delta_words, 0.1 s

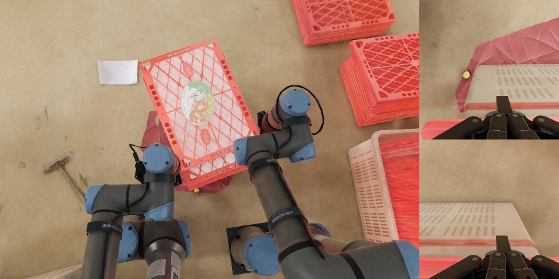R 250 1113 283, -9 100 -4, 39 0 -92, 0. L -60 1112 152, 8 100 4, -39 0 92, 0. Camera 1366, 5 97 23, 100 -5 0

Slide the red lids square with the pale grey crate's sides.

R right 5 up 1 away 1 tipaway 0 L left 4 near 1 tipaway 0 close 1
